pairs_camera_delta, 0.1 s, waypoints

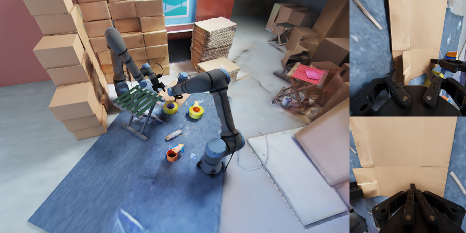R 9 -171 1593, -22 58 78, 83 54 -17, 0. L -131 -244 1637, 49 78 38, 71 -11 -69, 88. Camera 1034, 0 -70 -71

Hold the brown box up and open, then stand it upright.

R: position x=-1 y=+0 z=-1 rotation rx=+0.0 ry=-0.1 rz=+0.0 grip=-1 | L: position x=+0 y=+0 z=+0 rotation rx=+0.0 ry=+0.1 rz=-0.1
